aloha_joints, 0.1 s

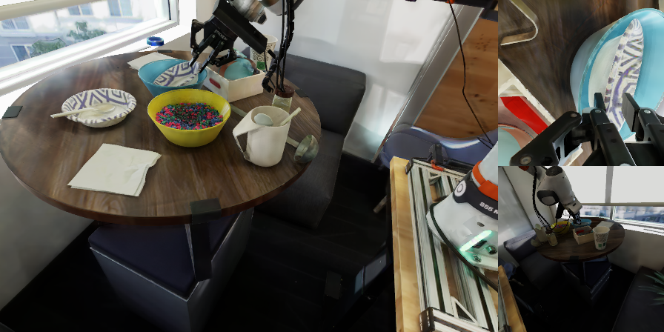R joints 15 21 -22 -112 59 154 6, 715 -62 89, 52 22 -82, 70 43 56, 26. Camera 352 534 364, 22 -71 -66, -92 -38 10
[0.253, 0.367, -0.390, -1.957, 1.024, 2.683, 0.106, 0.29]

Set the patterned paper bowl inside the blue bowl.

[0.245, 0.294, -0.410, -2.011, 0.997, 2.653, 0.081, 0.29]
